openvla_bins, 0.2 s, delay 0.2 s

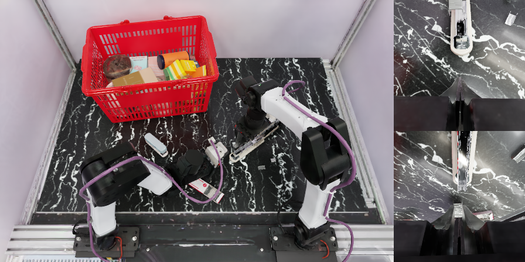R 150 35 982, -1 50 87, 60 70 -39, 12. L 80 115 1010, 75 -26 61, 58 70 -41, 0. Camera 957, -1 -51 -86

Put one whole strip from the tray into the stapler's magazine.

128 128 128 129 128 128 22 128 128 129 127 128 128 0
